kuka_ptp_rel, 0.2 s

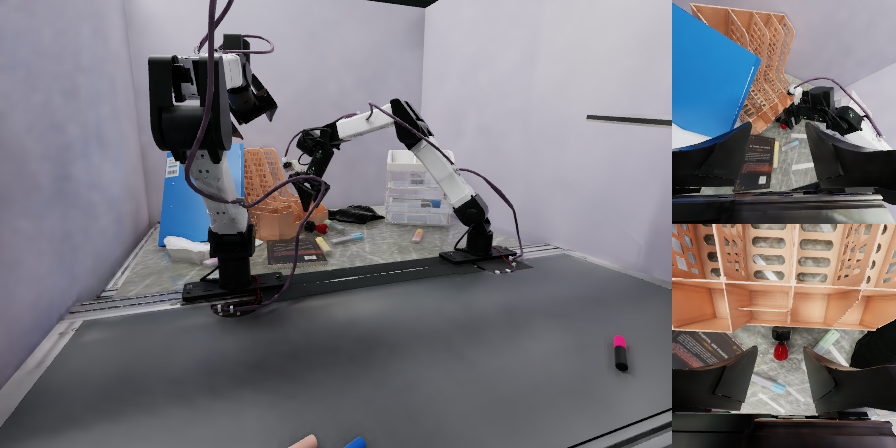R joints 40 130 116 -47 -4 -7, 397 47 97, 33 37 -87, 75 -67 0, 75. L joints -15 49 64 -31 -5 -34, 282 226 346, 94 -17 -29, 0 -86 52, 87. Camera -677 316 307, 92 -31 -24, -32 -95 0

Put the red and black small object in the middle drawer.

R: PTP_REL {A1 0.07, A2 -0.52, A3 -6.90, A4 5.89, A5 0.64, A6 1.25}
R: GRIP(74.8)
